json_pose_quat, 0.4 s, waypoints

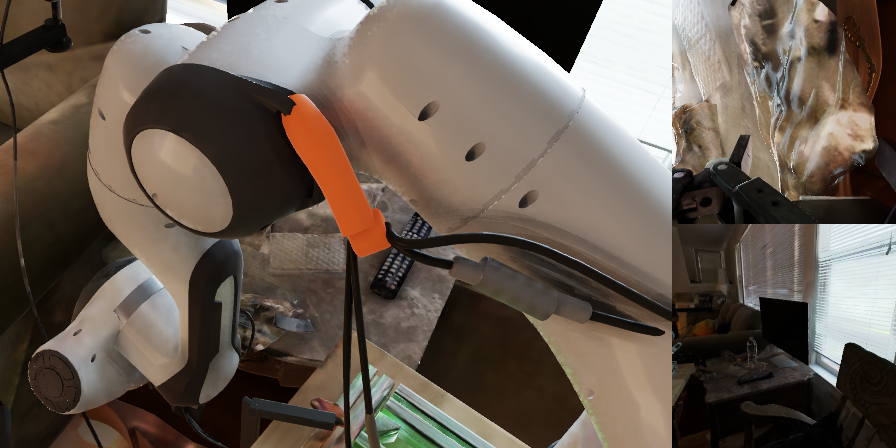R 528 -92 22, 10 -74 -66, -9 66 -75, 85. Camera 118 309 875, 32 -60 -73, -82 -56 10
{"arm": {"position": [0.528, -0.092, 0.022], "rotation": [0.030, -0.061, 0.910, -0.410], "gripper": 0.085}}

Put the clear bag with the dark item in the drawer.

{"arm": {"position": [0.528, -0.101, 0.022], "rotation": [0.029, -0.060, 0.910, -0.409]}}
